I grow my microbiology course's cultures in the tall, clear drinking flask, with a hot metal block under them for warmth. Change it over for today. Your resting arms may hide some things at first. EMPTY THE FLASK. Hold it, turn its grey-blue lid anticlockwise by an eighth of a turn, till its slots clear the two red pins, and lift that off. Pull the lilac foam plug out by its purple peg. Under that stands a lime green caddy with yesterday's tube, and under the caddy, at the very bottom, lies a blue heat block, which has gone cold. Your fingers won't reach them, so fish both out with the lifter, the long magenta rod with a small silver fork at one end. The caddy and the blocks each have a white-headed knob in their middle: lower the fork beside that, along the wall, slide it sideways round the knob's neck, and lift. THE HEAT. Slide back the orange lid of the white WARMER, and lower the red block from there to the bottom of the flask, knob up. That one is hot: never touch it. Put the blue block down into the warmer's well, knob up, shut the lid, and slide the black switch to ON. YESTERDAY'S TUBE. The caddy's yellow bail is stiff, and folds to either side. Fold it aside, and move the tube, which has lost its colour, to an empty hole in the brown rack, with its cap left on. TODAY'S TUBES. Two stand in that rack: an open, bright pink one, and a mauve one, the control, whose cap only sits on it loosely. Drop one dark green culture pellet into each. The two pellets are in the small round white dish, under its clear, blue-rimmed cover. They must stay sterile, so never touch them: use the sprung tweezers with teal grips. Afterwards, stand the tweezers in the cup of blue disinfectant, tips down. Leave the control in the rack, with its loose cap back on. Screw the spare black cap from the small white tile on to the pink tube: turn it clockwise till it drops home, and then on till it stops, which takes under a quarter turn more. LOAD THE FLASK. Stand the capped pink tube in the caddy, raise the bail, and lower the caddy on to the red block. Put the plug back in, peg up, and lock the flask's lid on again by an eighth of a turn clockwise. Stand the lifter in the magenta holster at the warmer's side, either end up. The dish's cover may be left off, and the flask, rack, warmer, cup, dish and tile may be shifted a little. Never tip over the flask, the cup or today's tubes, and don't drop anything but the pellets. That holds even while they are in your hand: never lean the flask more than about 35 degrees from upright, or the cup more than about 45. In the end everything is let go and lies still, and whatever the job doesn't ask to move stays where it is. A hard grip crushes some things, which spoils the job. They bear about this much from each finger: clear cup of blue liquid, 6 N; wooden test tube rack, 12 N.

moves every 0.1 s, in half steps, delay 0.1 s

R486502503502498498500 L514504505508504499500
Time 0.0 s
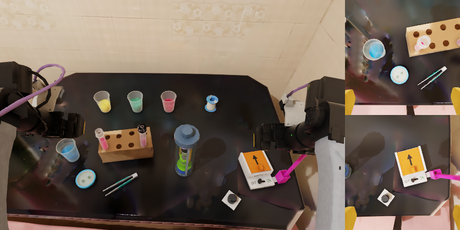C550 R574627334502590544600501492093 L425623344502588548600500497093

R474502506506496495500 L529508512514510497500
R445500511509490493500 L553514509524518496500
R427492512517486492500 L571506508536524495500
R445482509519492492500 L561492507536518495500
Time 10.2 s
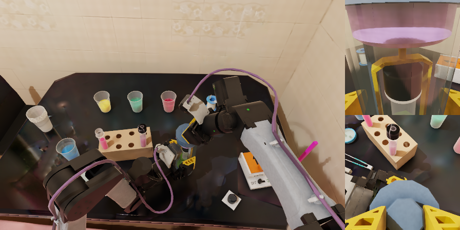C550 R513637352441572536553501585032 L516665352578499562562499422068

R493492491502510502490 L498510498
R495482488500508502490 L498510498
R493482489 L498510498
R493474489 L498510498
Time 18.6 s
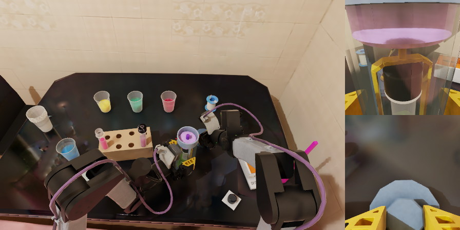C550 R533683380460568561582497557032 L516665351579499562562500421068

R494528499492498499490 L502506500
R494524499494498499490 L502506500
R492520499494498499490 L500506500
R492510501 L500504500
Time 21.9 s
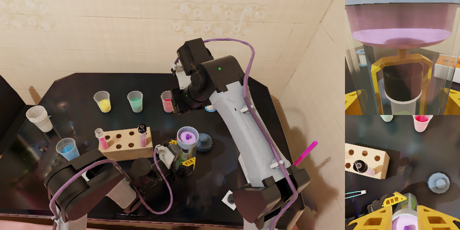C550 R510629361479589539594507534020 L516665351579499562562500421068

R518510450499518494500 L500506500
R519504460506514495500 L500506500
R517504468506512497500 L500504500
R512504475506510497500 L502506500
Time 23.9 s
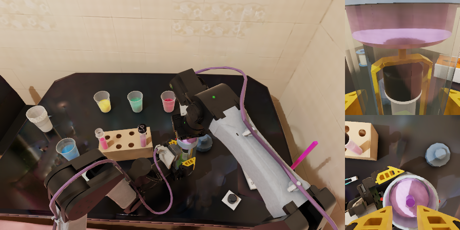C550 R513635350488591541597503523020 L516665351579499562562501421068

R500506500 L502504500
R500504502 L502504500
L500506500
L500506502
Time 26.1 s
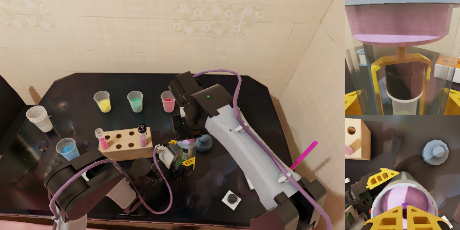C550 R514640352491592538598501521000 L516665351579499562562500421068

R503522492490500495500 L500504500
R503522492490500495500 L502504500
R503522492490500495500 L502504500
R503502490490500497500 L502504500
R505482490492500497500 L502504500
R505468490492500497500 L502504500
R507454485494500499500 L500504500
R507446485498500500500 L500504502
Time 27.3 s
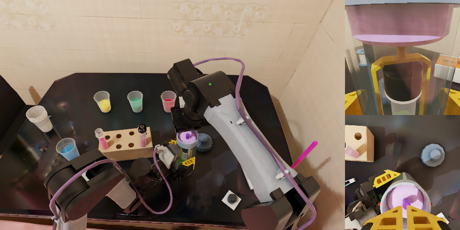C550 R513632353491592538598501521000 L516665351579499562562500421068

R502440482517498509500 L502504500
R503442484517498509500 L502504500
R503448486515498509500 L502504500
R501454488513498507500 L502504500
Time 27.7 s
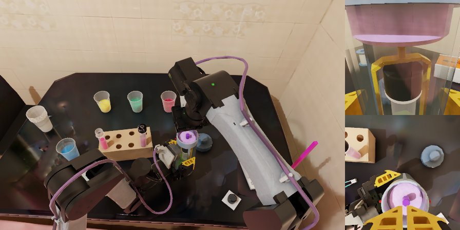C550 R514630353490591540598501521000 L516665351579499562562500421068

R499456488513498507500 L502504500
R501456488513498507500 L500504502
R501456488513498507500 L500504502
R501460490511498507500 L500504502
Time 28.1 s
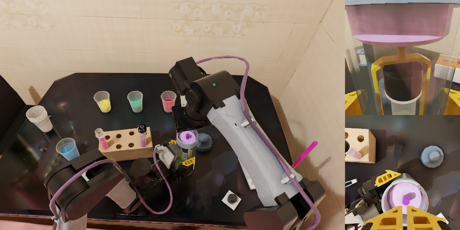C550 R514629352490591541598502521000 L516665351579499562562500421068

R499470494508500505500 L502504500
R498486498 L502506500
L502504500
R496506500 L502504500
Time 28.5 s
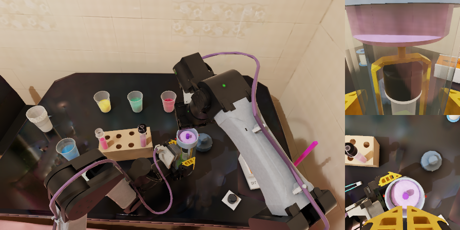C550 R515624351487588545598504521000 L516665351579499562562500421068

R496506500 L502504500
R498506500 L502504500
R498506500 L502504500
R498506500 L500504502
R498506500 L500506502
R498506500 L500504502
R498506500 L502504500
R498506502 L502504500
R500506502 L502504500
R500506502 L502504500
R500504502 L502504500
R500504502 L502504500
R500504502 L502504500
L502504500
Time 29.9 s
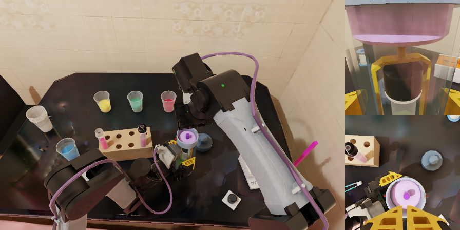C550 R514625351487589545598504521000 L516665351579499562562500421068

L502504500
L502506500
L502504500
L500504502
L500504502
L500504502
R500520496496498498500 L502504500
R500536496494498497500 L502504500
R499544494492498497500 L502504500
R498540496496498498519 L502504500
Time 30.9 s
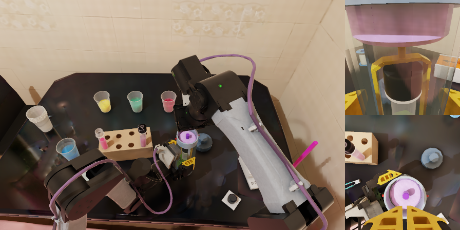C550 R515629350490591540598502521000 L516665351579499562562500421068

R496524500502498502519 L502504500
R496518502504498504514 L500504502
R496508500506498503500 L500504502
R496502500506498505500 L500504502
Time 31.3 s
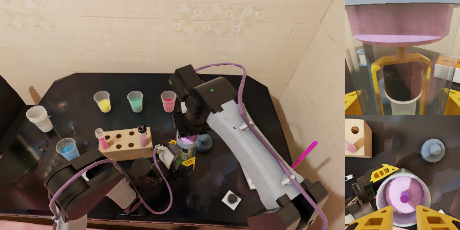C550 R515636350492593537598500521019 L516665351579499562562500421068

R498498498506498505500 L502504500
R498496496506498505500 L502504500
R500492498508498505500 L502504500
R502490502511500507500 L502504500
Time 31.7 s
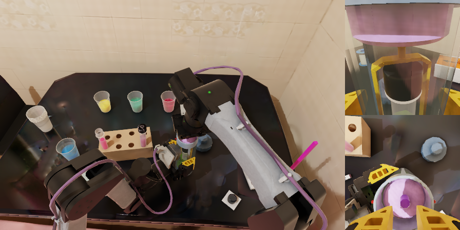C550 R514638351492593536598500521019 L516665351579499562562500421068

R502486502511500507500 L502504500
R502484500511500507500 L502504500
R500482500508500505500 L502504500
R502484498508500505500 L502504500
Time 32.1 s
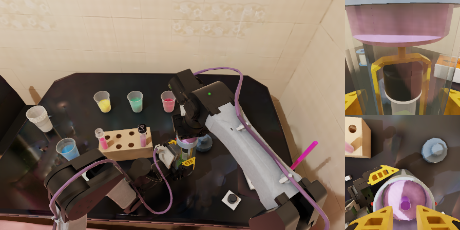C550 R514638351492593537598500521019 L516665351579499562562500421068

R502484498508500505500 L500504502
R502484498508500505500 L500504502
R502486500506500505500 L500504502
R502490500 L502504500
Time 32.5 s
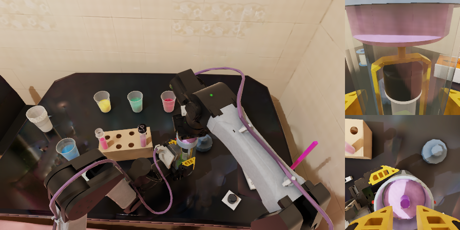C550 R515636351490591539598501521019 L516665351579499562562500421068

L502504500
R498504500 L502506500
R498504500 L502504500
L502504500
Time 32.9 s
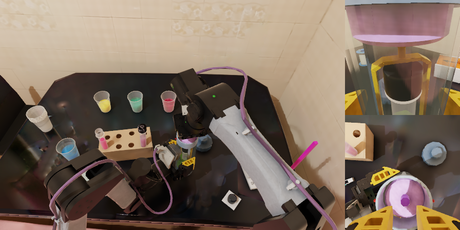C550 R514636351490591541598502521019 L516665351579499562562500421068

L502504500
R500516502496500498500 L502504500
R501530506492500495500 L500504502
R501540508489500493500 L500504502
R499546510487500493500 L500504502
R499550510485500491500 L502504500
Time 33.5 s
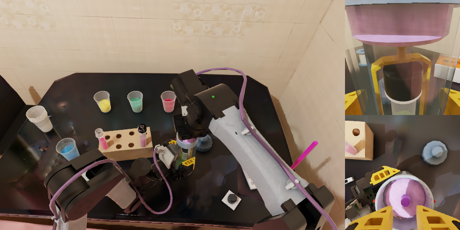C550 R514638350490592539598502521019 L516665351579499562562500421068

R499548508485500493500 L502504500
R501536508490500495500 L502504500
R503528506492500495500 L502504500
R503524506494500495500 L502504500
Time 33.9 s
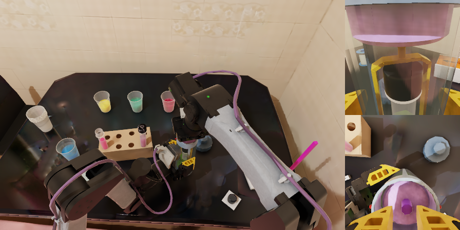C550 R514641351491593536598501521019 L516665351579499562562500421068

R503522506494500495500 L502504500
R503522506494500495500 L502504502
R503522508494500495500 L500504502
R503520506494500497481 L500504502
R502512504496500496481 L502504500
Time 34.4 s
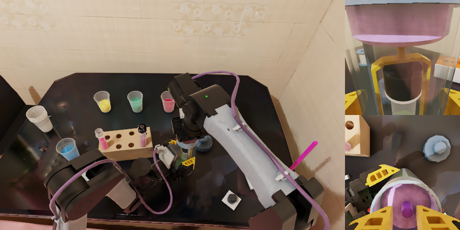C550 R514643352493594534598500521010 L516665351579499562562500421068

R504504500498500498491 L502504500
R504504500498500498491 L502504500
R504504500498500498491 L502504500
R504504500 L502504500
R504504500 L502504500
R506486497 L500504502
R507466493 L502504500
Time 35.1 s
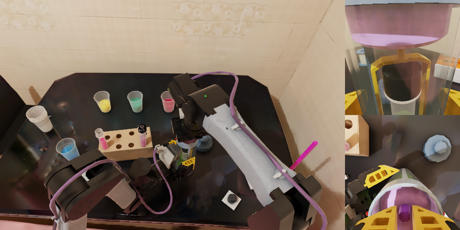C550 R514643352492594534598500521010 L516665351579499562562500421068

R507452491 L502504500
R507440491 L502504500
R504438496506500501491 L500504502
R500444500508500501491 L500504502
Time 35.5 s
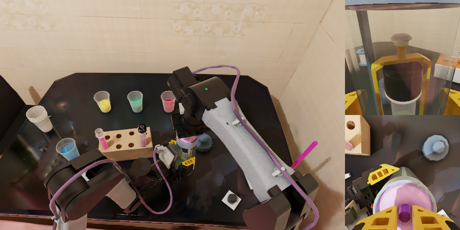C550 R514637352492594533598501521010 L515665351579499562562500421068

R500438498514500505491 L502504500
R498426496523500510491 L502504500
R498432498525500510491 L502504500
R498432498525500510491 L502504500
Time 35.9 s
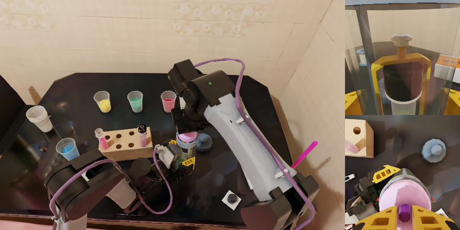C550 R514633352491593535598501521010 L515665351579499562562500421068

R498434498525500510491 L502504500
R500438496523500508491 L502504500
R500442496521500508491 L502504500
R500446496519500508491 L502504500
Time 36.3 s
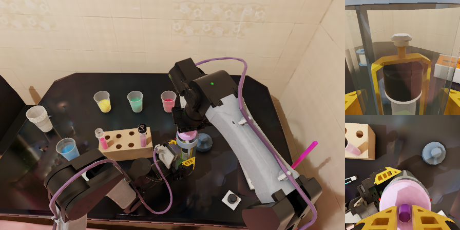C550 R514632352490593537598502521010 L515665351579499562562500421068

R498448496519500506491 L502504500
R498446496519500506491 L502504502
R500452498517500507491 L500504502
R500468498512500505491 L502504502
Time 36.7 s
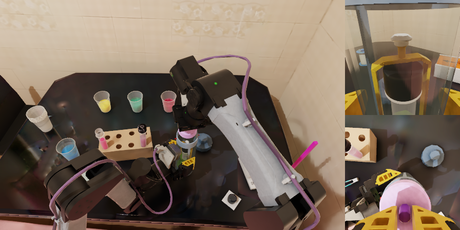C550 R514626352488590542598503521010 L515665351579499562562500421068

R498488498 L502504500
R494504503 L502504500
R494512503 L502504500
R494512503 L502504500
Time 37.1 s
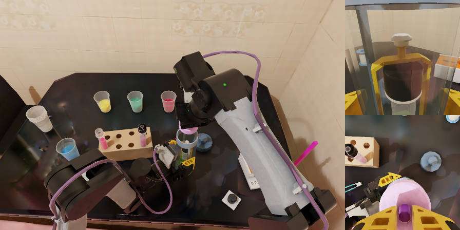C550 R515623352487588546598504521010 L515665351579499562562500421068

R496512502 L502504500
R496512502 L500504502
R498512502 L500504502
R498512502 L500504502
R498512502 L502504500
R498512502 L502504500
R498510502 L502504500
R500508500 L502504500
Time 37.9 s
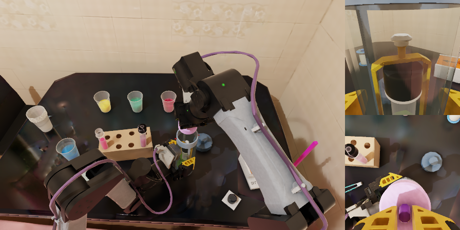C550 R514624352487588545598503521010 L515665351579499562562500421068

R500506500 L502504500
L502504500
L502504502
L502504502
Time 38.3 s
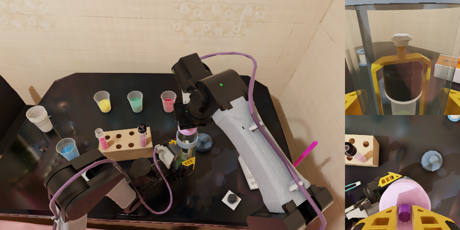C550 R514625352488589544598503521010 L515665351579499562562500421068

L502504502
R506490499496500500491 L502504500
R512480499492498499491 L502504500
R533468515498502500491 L500504502
R556462523502504502491 L500504502
R560474515 L502504502
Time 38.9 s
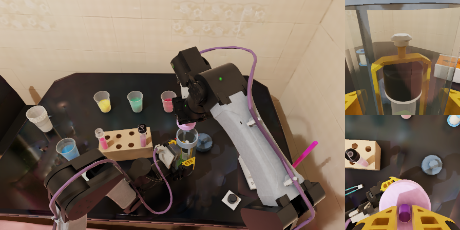C550 R516621356487588546598503520010 L515665351579499562562500421068

R562500517494506499491 L502504500
R556530515486506497491 L502504500
R564552523482510496491 L502504500
R556552519482508496491 L502504500
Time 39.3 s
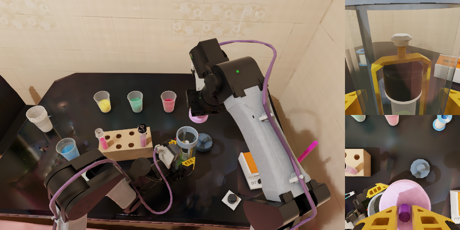C550 R525622360491588546599503514010 L515665351579499562562500421068

R552552522488508499491 L500504502
R551550528496508502491 L500504502
R557550533502510504491 L502504500
R559540533508510503491 L502504500
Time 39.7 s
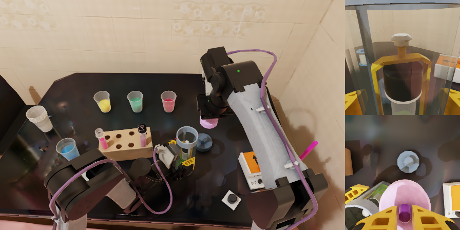C550 R534636364498593536600500507010 L515665351579499562562500421068

R555528533514508505491 L502504500
R551522530517508507491 L500504502
R536502523517504507491 L502504500
R534508523515504507491 L502504500
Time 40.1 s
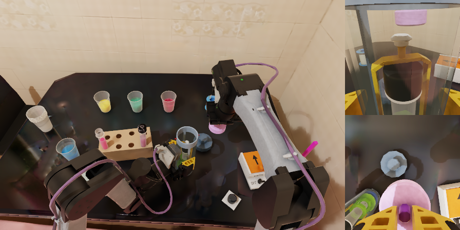C550 R543647368501593536600499500010 L515665351579499562562500421068

R532516523514502505491 L502504500
R540536523510504505491 L500504502
R534522519510504505491 L500504502
R532522521510502505491 L500504502
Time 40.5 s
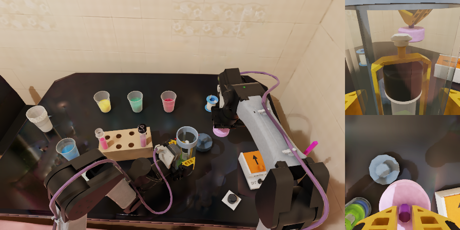C550 R548656370502593536600499497010 L515665351579499562562500421068

R530530523510502503491 L502504500
R534550521508502503491 L502504500
R530540518506502503491 L502504500
R526546520506500503491 L502504500
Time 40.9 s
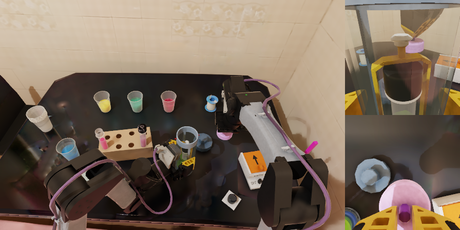C550 R552664372503593537600499495010 L515665351579499562562500421068

R524550522506500503491 L502504500
R524564518 L502504500
R523560516 L502504502
R517550515502500502491 L500504502
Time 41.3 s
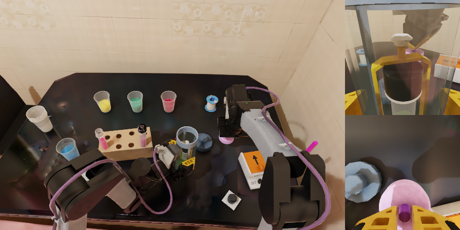C550 R556674373504593538600499494010 L515665351579499562562500421068

R513538513 L500504502
R509532511 L502504500
R509528507 L502504500
R509524507500498504491 L502504500
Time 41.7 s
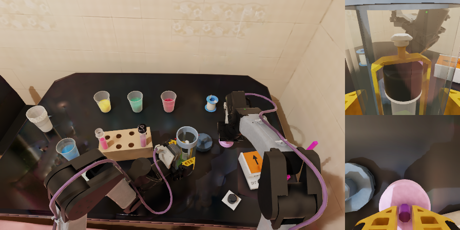C550 R556679374504592539600498494010 L515665351579499562562500421068

R510522505 L502504502
R510522503 L502504500
R510520499 L502504500
R508516505 L502504500
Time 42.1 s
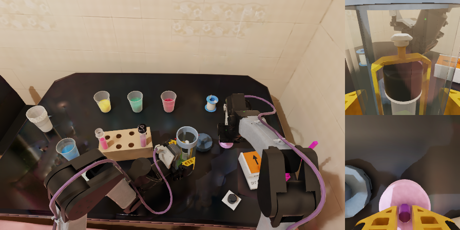C550 R557682375504592539600498494010 L515665351579499562562500421068

R507510511502500502491 L502504502
R507506509 L500504502
R507502507 L500504502
R506502503 L502504500
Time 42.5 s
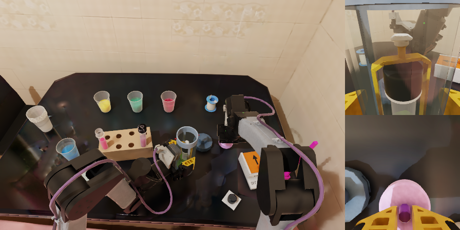C550 R557683376504591540600498494010 L515665351579499562562500421068

R506502501 L502504500
R506502501 L502504500
R506504499 L500504502
R506504499 L502504500
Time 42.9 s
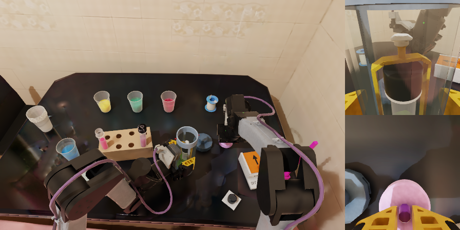C550 R557683376504591541600498494010 L515665351579499562562500421068

R504504500 L502504500
L502504500
L500504502
L500504502
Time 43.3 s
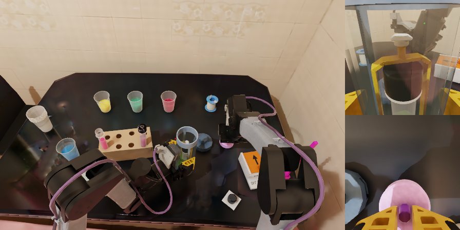C550 R558683376503592540600499494010 L515665351579499562562500421068

L502504500
L502504500
R500504502498500500491 L502504500498502502526
R500510504 L500504502498502502526
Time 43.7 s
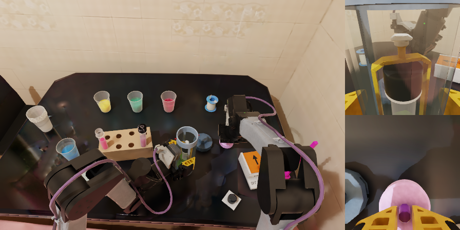C550 R558683376503592540600499494010 L516666351579499562562500421070

R500520502494500501491 L485504491498502502523
R500524502492500501491 L471464488509500491500
R500522502494500501491 L454438478515500485500
R500516502494500501491 L443414471518498480500
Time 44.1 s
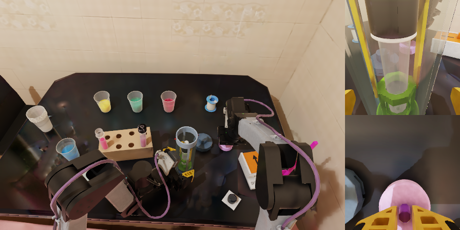C550 R557689375503594535600499494010 L511679346579518559560497420092

R500502504 L443398463522502478500
R501498506 L448396456522508478500
R501498506 L465408471522508480500
R501498506 L462412473521518482500
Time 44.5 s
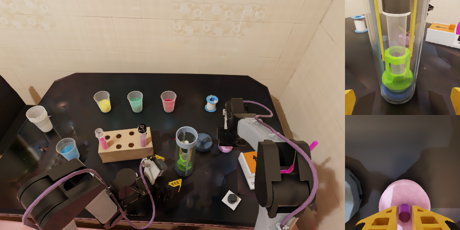C550 R557689375503594535600499494010 L500676337580519557558496419092

R501498506 L455408472519528482500
R501498506 L451406470519530482500
R500498502500500500515 L453402470521532482500
R502498500500500500515 L451408470519532484500
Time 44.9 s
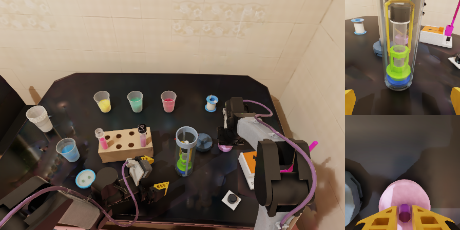C550 R557689376503594535600499494012 L491670334586516549550494414092

R502498498500500500513 L444414475517528486500
R501488490498500500500 L440414475519526488500
R499476484496498498500 L440418475519526488500
R498468478494498499500 L438416477521524490500
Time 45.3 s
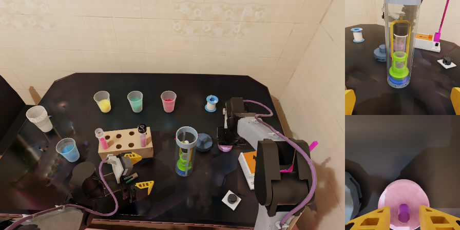C550 R558689375503594534600499494024 L479663332589511543544491411092

R502440472496494498500 L438414483523520492500
R505414465500490500500 L437406487530520493500
R518406448502484500500 L453418492530516495500
R528404433506478499500 L469432495528512500500
